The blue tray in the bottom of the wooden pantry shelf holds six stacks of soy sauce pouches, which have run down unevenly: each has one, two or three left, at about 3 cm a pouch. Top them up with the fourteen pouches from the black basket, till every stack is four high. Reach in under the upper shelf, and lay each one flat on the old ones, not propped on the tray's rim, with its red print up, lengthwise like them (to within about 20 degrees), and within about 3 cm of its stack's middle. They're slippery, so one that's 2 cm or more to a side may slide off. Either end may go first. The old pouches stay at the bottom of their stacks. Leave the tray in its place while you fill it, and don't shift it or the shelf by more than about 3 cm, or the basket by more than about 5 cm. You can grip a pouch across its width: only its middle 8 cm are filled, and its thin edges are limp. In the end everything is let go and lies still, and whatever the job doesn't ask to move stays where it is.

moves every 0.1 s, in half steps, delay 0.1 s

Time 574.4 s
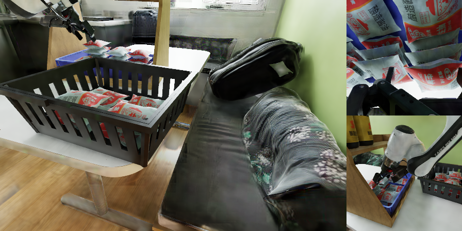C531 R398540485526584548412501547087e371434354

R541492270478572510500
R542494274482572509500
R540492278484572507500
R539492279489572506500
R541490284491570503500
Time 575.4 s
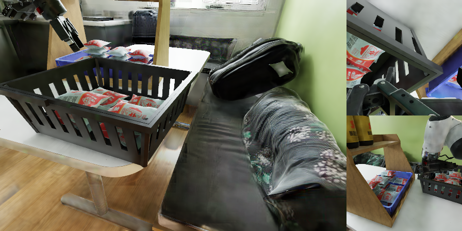C531 R419538417542590505479505598087e367409324

R540516300494566487500
R536530309494554487500
R534540319496542489500
R527550346497526491500
R524556368499516494500
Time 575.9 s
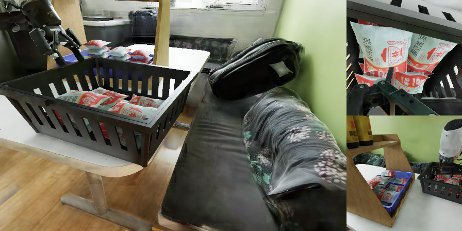C531 R428543385545588486515508599087e369405314

R513550405501508496500
R506544430
R500528457
R498518475
R499512484
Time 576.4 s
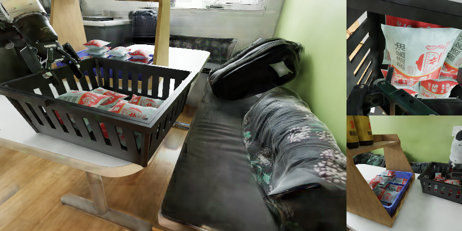C531 R430550371545587483520508598087e371405312

R500508488
R500508488
R500508488
R500508488
R499506492
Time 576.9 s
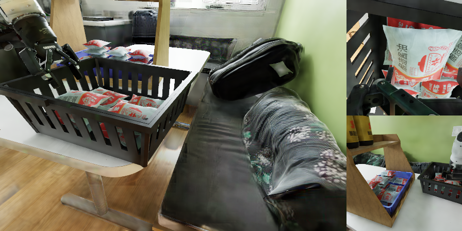C531 R430551370546587484520508598087e371405312

R499504496
hold
hold
hold
hold
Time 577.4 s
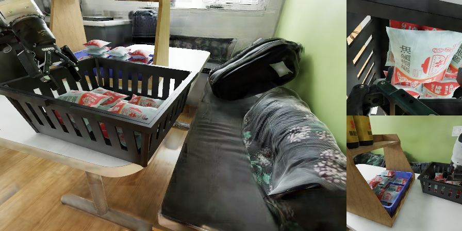C531 R430551369546587484520507598087e371405311

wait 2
R502506500506498499500
R502514500512498500500
R507530497510498500500
R512544492506500501500
R516550491
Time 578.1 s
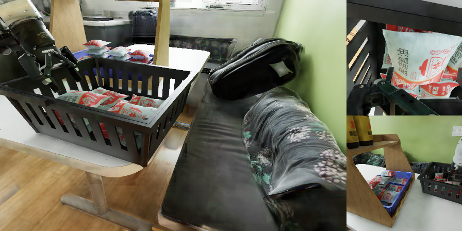C531 R430553369547587489519503598087e372405312

R519554493
R523548498
R526542505
R523532506
R521524506
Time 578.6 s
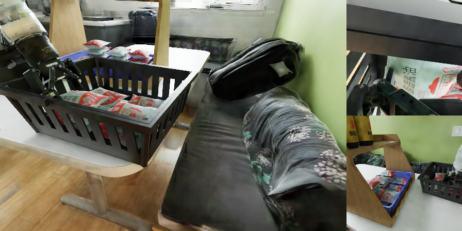C531 R432561367546588489519502598087e374408320

R518518503
R516512503
R515508505
R513504504
R513502504
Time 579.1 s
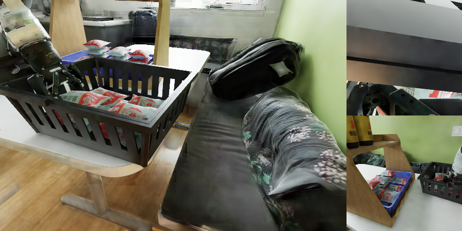C531 R433564367546588488519503598087e375410324

R513500504
R513498504
R509498506
R505498505500500500460
R501500504500500500460
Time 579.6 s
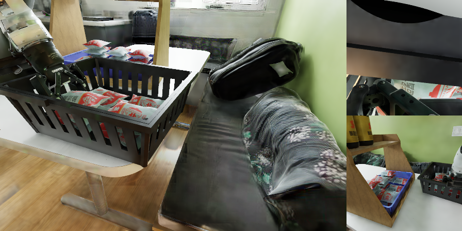C531 R434564367547588489519502598083e375410324

R499500504500500500460
R496502497500500500460
R495502495498500500460
R495502495498500500460
R495490495498500500460
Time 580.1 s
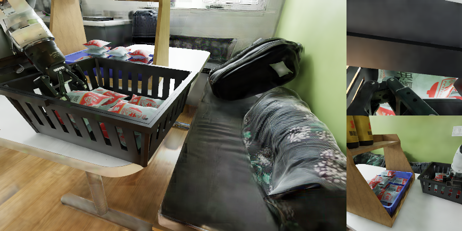C531 R435564368547588489519502598071e375410324

R495478495
R495450495
R495422495
R495388495
R495360495
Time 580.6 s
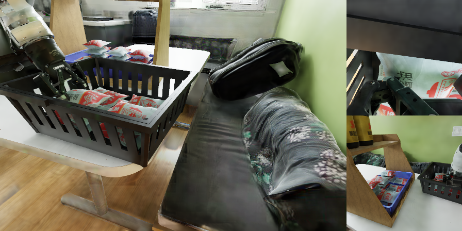C531 R435561369547588488519503598071e374409322

R491356492
R486364487
R482388485
R480412484
R482438485
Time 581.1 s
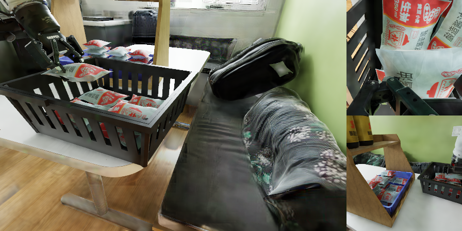C531 R436541369548587489519501598071e372403303

R484458487
R486470489
R488476490
R489476492
R493476495
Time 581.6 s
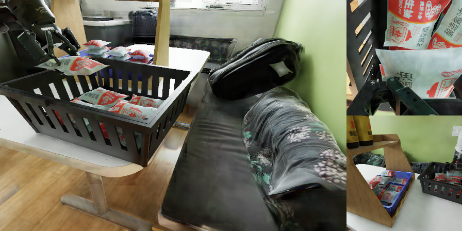C531 R435539368547587489519502598071e371402297

R494482497
R498488498
R498496498
hold
R502504500
